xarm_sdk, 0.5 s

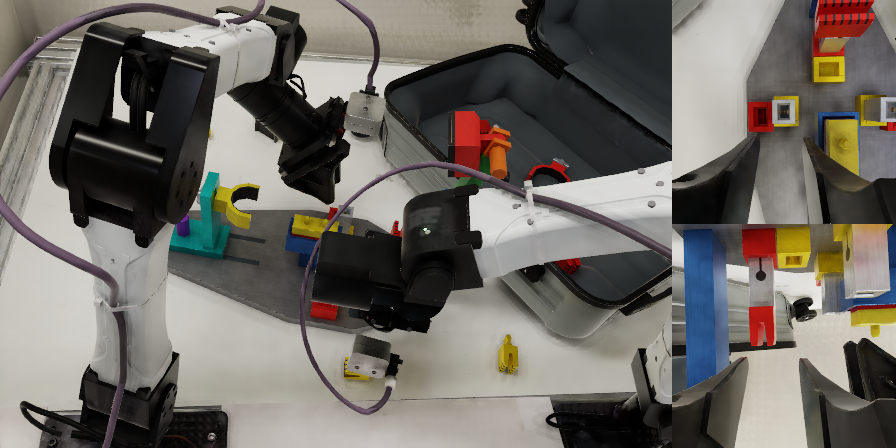R 192 5 129, 61 -10 -78, 21 98 4, 39. L 302 76 128, -15 -74 -65, -98 21 -2, 31. Camera -252 190 710, 63 -15 -76, -8 -99 13
right.set_servo_cartesian([191.8, 5.5, 128.5, 177.1, 38.2, 166.0])
right.set_gripper_position(381)
left.set_servo_cartesian([302.2, 76.0, 127.6, -178.3, -49.3, -103.5])
left.set_gripper_position(304)

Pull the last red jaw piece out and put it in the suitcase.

right.set_servo_cartesian([194.3, -1.9, 126.2, 179.7, 39.7, 167.6])
right.set_gripper_position(374)
left.set_servo_cartesian([302.3, 75.7, 125.3, -179.4, -49.3, -102.5])
left.set_gripper_position(309)
